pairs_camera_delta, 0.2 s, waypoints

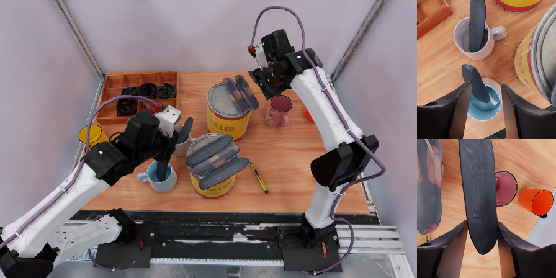R 219 -161 790, 4 -9 100, 85 -52 -8, 36. L -127 19 730, 36 -26 90, 85 49 -19, 40. Camera 854, -2 -51 -86

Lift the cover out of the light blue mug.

R: position x=-41 y=-1 z=-19 rotation rx=+3.1 ry=-3.1 rz=+5.1 grip=-36 | L: position x=-12 y=+3 z=+15 rotation rx=+2.9 ry=+0.7 rz=-6.5 grip=-1
